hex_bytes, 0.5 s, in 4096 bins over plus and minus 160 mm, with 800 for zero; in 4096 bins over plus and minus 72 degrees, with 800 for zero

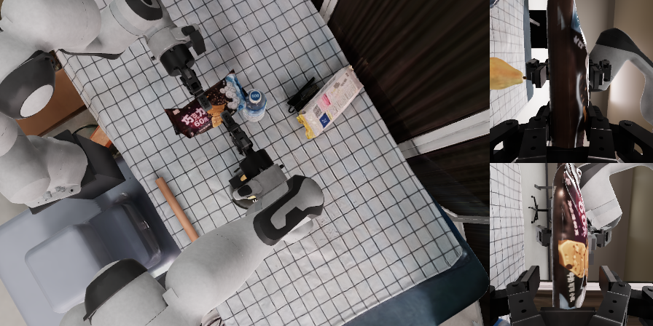R -42 1102 215, -54 1 84, -1 -100 1, 58. L -93 1098 250, 53 0 -85, 0 -100 0, 28. Camera 1347, 0 100 10, 100 0 0

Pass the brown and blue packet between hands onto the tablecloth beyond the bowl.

7FC806A287F17F7806AB88017FE800800800800ADB
